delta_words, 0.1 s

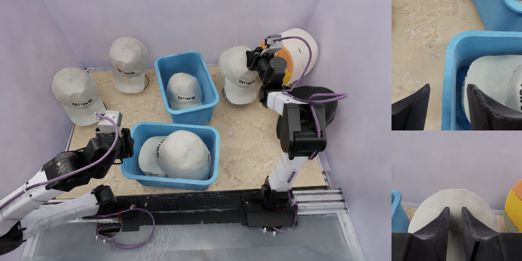R 217 616 724, -24 -12 96, 96 13 25, 16. L -249 656 343, 8 47 88, 100 -2 -8, 46. Camera 893, -1 87 50, 100 1 0

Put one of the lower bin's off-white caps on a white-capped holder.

R right 1 down 3 away 2 cw 1 tipleft 1 close 16 L right 0 open 1
